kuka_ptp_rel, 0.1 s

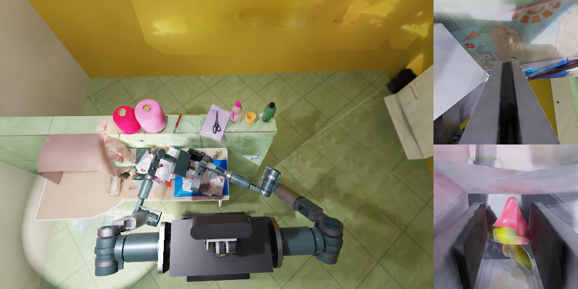R joints -49 112 26 -49 31 77 -15, 355 131 26, 5 19 -98, 97 -24 0, 27. L joints -102 -93 108 -86 -49 92 -98, 420 129 51, -19 -73 -66, 97 -26 1, 0. Camera 23 12 1379, 39 -2 -92, -4 -100 0

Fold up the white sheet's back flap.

R: GRIP(25.9)
L: PTP_REL {A1 0.87, A2 0.65, A3 -0.02, A4 -1.30, A5 -0.84, A6 0.36, A7 -0.25}
